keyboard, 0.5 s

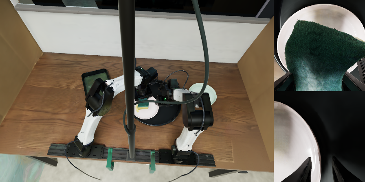R 161 893 509, -37 89 26, 92 32 20, 28. L 53 825 495, 8 100 0, 95 -8 31, 55. Camera 923, 2 83 56, 100 -2 0

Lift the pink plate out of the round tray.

L> f1 x39
